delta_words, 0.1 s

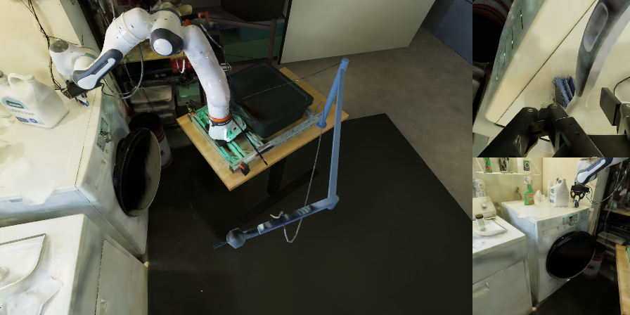R -801 890 1053, -27 94 21, -71 -5 -70, 45. Camera 965, 0 80 60, 100 0 0

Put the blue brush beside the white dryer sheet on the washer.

R left 2 down 9 away 1 tipnear 1 ccw 1 tipleft 1 open 1
